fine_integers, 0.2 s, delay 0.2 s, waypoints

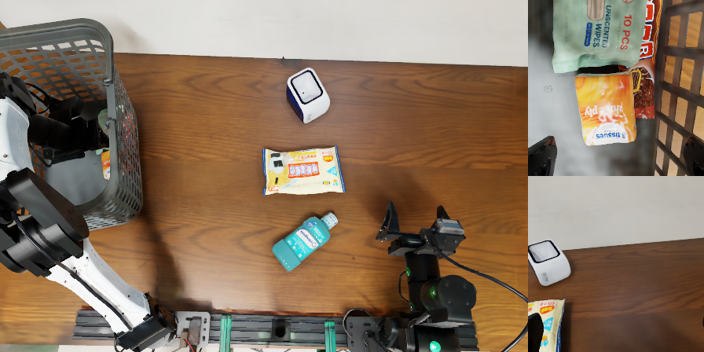R 243 -265 188, 99 -6 -9, -6 -100 -3, 97. L 383 439 129, 18 -25 -95, 20 -94 29, 76. Camera 69 44 819, 35 0 -94, 3 -100 1
24259,-26458,18839,23043,-983,20997,9660,38329,43851,12886,28398,3239,2265,7553

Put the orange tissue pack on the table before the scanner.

24258,-26458,18892,23023,-977,21015,9660,38525,43648,11265,28509,3248,1823,7602
